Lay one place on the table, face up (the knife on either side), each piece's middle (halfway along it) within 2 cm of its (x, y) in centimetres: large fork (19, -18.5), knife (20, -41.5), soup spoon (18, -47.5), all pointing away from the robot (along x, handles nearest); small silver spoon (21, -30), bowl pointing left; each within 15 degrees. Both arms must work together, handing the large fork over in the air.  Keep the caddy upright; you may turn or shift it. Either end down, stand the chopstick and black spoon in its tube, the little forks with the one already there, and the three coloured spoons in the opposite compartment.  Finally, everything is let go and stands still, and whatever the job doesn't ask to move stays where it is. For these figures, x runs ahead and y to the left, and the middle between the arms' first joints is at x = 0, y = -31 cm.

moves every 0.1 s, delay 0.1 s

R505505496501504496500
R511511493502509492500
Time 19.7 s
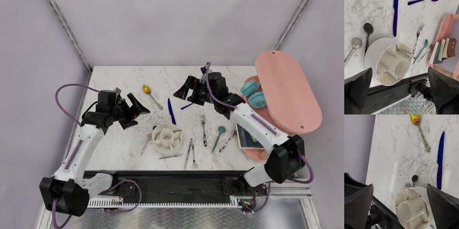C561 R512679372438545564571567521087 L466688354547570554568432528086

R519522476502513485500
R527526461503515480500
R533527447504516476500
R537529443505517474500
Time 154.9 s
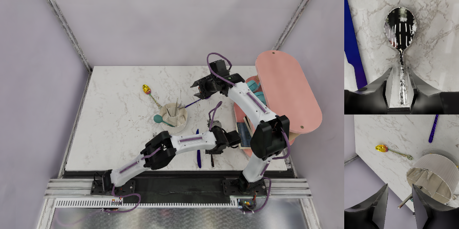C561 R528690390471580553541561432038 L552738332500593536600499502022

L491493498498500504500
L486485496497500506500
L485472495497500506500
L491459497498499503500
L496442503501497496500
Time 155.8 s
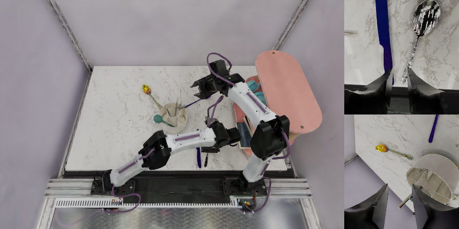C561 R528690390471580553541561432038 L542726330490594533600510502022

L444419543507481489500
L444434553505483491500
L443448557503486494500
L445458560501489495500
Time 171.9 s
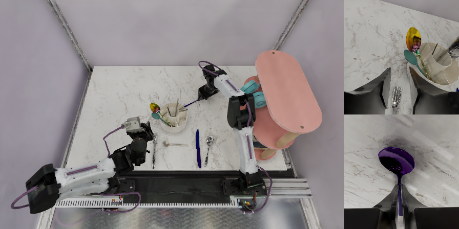C561 R542739411499597523549521416005 L468694347496515599596474508027

R500476491497500498496 L446512487486503521500
R498460496500500498496 L453506488488502518500
R481442511509496498496 L464497491493501513500
R463425526520491499496 L471486495497499508500
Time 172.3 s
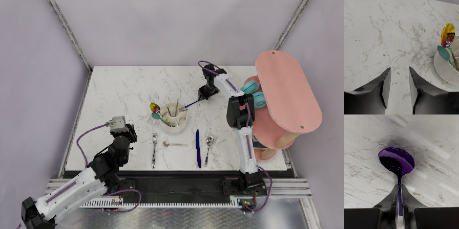C561 R543738411502598521550517415005 L451695345492523597598486511027

R445415529527485500496 L483484497500500505500
R431414520529479499496 L492487498500501504500
R423417505529475498496 L497489499500501503500
R423418498529473497496 L497489499
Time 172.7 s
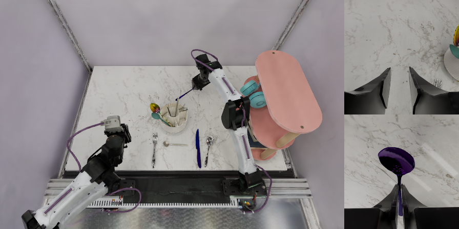C561 R529721419499591542560534428005 L446695344490525596599490512027

R426418488529472496496 L497487500
R427405482531471497496 L497487500
R428395474533470498496 L497488500
R428389466534469498496 L498494500
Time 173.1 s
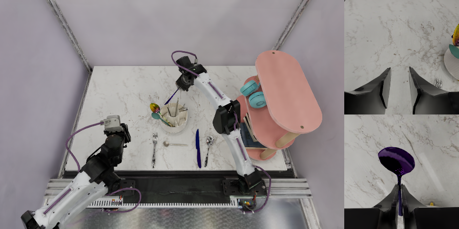C561 R508715413493583555580538454005 L446693344491525596599491512027

R429390459535467498496 L498499500
R430395456535466497496
R435402451535465497496
R440406449535465497496
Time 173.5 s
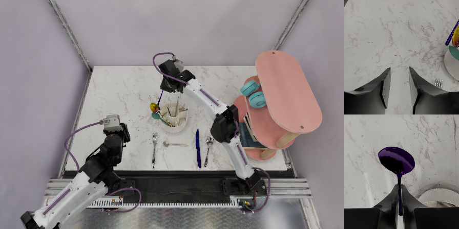C561 R487700400478571567593537492005 L445692344490525596599492512027

R454412442535464498496
R466412439535463499496
R484421434533461501496
R493426432531458503496
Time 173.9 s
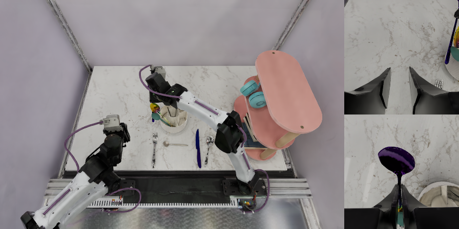C561 R476696381462561569592522532005 L445692344490525596599492512027

R503439435529456502496
R509448441528455501496
R508455452527455499496
R506459459526456498496
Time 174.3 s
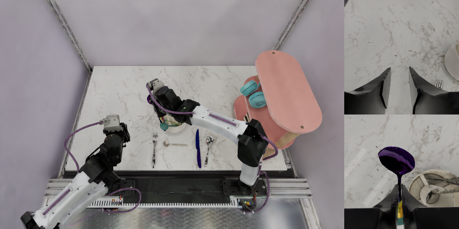C561 R482695363443556560575504566005 L445692344490525596599492512027

R500454471526459500496
R497452479526463503496
R497450489523470506496
R497449494521476508496
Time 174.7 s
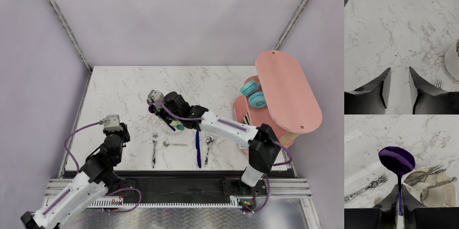C561 R486696357431556546547486587005 L445692344490524596599492512027

R495450497518483510496
R494453498515487512496
R494453496512490513496
R493452495510492513496
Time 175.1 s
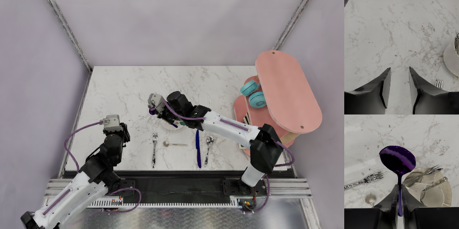C561 R487697357427554541535478591005 L445692344490524596599492512027

R493449496510494513496
R493449496509495513496
R493449496509495513496
R493449496509495513496
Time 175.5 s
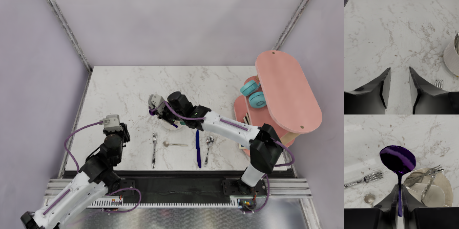C561 R487697357426554540533478592005 L445692344490524596599492512027

R494451496509495513496
R496459497507497511496
R497473499504498507496
R499492498
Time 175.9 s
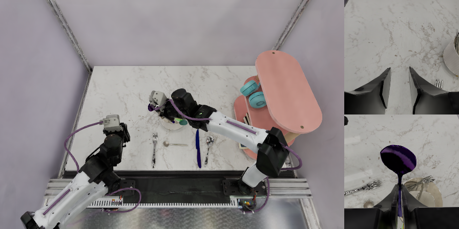C561 R486685356419542541532474591005 L445692344490524596599492512027

R500506498
R500509499497500498496
R501509499497501498496
R501508499497501498496
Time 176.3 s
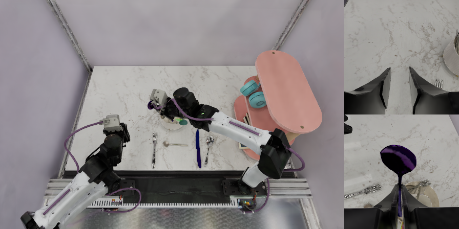C561 R486683356417539540532473591005 L445692344490524596599492512027

R501508500498501498496
R501508500498501498496
R500507500
R500506500
R500504500
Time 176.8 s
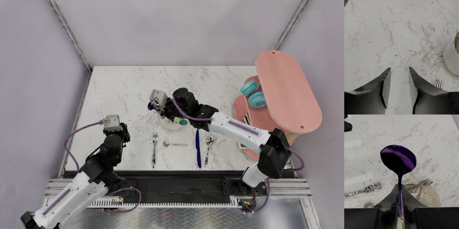C561 R486684356418541540531474591005 L445692344490524596599492512027

hold
hold
hold
hold
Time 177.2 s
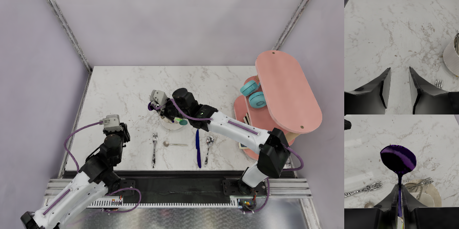C561 R486685356418542540532474591005 L445692344490524597599492512027

hold
hold
R497490499500499502496
R494481499500498505496
R491458497499494511496
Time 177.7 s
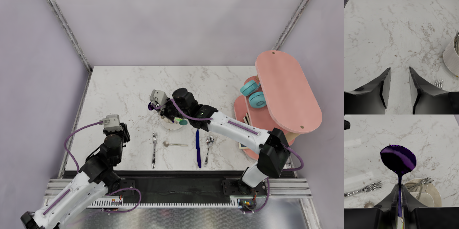C561 R486685356419542541532475591005 L445692344490524597599492512027

R488436494499490517496
R505422504503487522496
R523418513507487525496
R546444522509489524496
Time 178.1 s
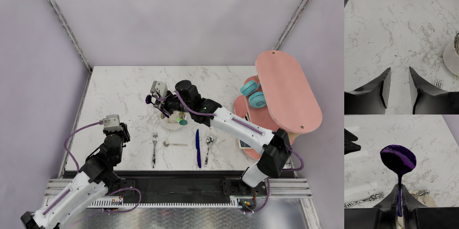C561 R485672358412531535530479593005 L445692344490524597599492512027

R557461525512490523496
R551494519510491519496
R540518515507491515496
R524528510503493511496
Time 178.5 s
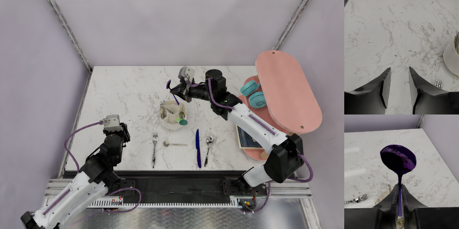C561 R503667370408513536533480592005 L445692344490524596599492512027

R517528507502495509496
R509523504500497506496
R506524501498497503496
R502515498498497502496
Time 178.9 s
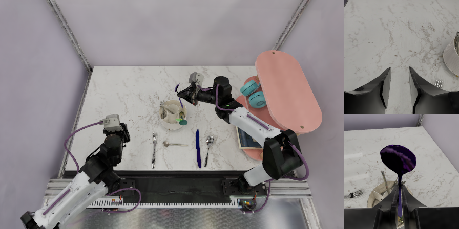C561 R509678374407508535533485593005 L445692344490524596599492512027

R501507497500497502496
R501503497
R501502497
R502503498
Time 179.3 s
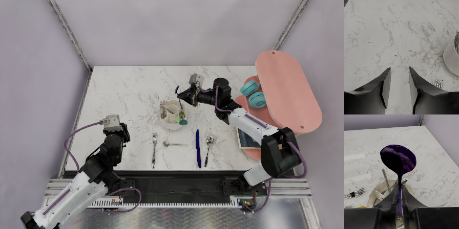C561 R509680374406507534532486594005 L445692344490524596599492512027

R502504498
R502504498
R501503499
hold
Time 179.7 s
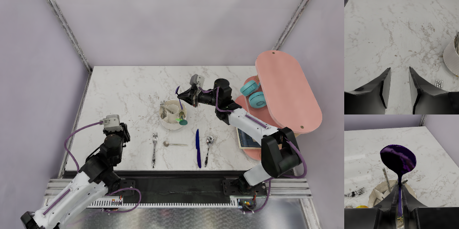C561 R509680373406506532531486594005 L445692344490524596599492512027

hold
hold
hold
R501497494505495500496
R501494487510489501496
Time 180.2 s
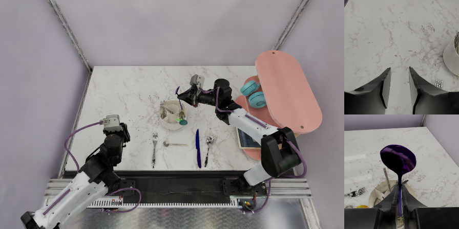C561 R509680373405506532531486594005 L445692344490524596599492512027

R504493477520483502496
R507491470530478503496
R510494466532477504496
R512492465533477505496
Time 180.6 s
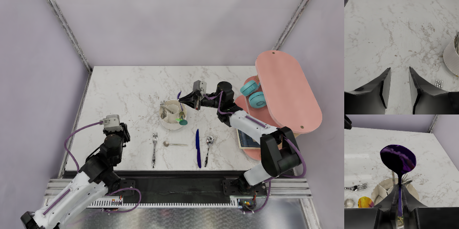C561 R511683368402502519518476595005 L445692344490524596599492512027

R510495475529484505496
R508500485525490505496
R504511495518495504496
R502523503512497502496
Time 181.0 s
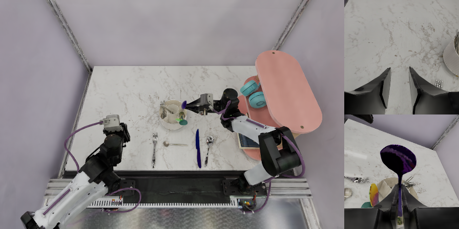C561 R515686362400495504506457590005 L445692344490524596599492512027

R501533508506499500496
R502536509504500500496
R502532508502500500496
R502530507501500499496
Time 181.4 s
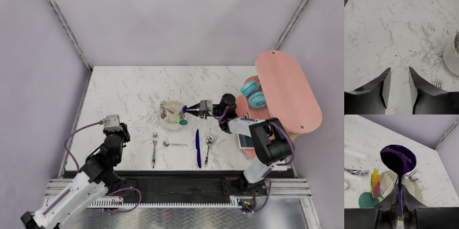C561 R515697364400494502504454589005 L445692344490524596599492512027

R501522506
R500516504501500499496
R500509502
R500505501
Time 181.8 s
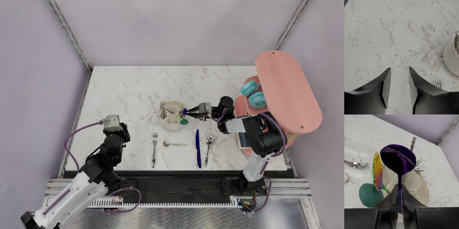C561 R516704365400495501503456590005 L445692344490524596599492512027

R500502501502501500516
R500502501502501500516
R500503501501501499515
R500503502
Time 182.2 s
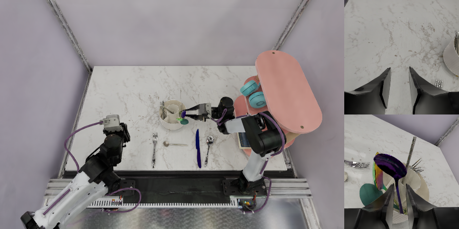C561 R516705365400495501504454589019 L445692344490524596599492512027

R500503501
R500503501
R500502501
R508501498498499500500
